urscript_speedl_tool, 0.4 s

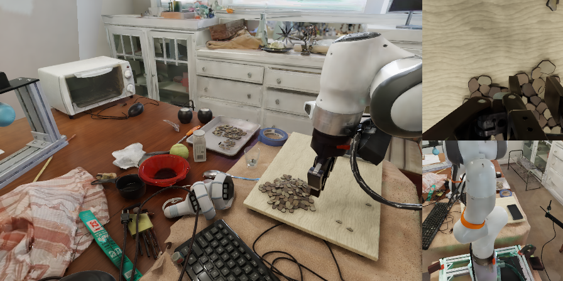R 257 408 460, 2 100 1, -65 2 -76, 27. Camera 501, 0 51 86, 100 0 0

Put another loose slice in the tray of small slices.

speedl(in_tool([0.078, 0.019, 0.038, 0.00, 0.03, 0.04]), a=5)
rq_move(178)
